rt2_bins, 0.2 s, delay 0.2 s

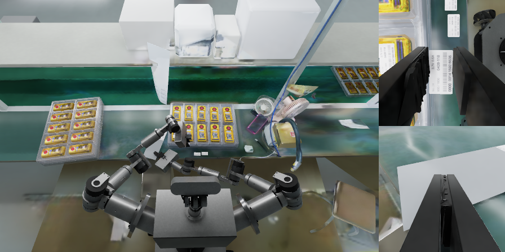R 405 235 20, 58 71 -40, 77 -64 0, 0. L 438 18 113, -2 -33 -94, -100 6 0, 23. Camera -180 31 1315, 53 -2 -85, -2 -100 1

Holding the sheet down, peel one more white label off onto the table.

0 128 128 128 128 128 128 255 126 127 128 128 128 128 180
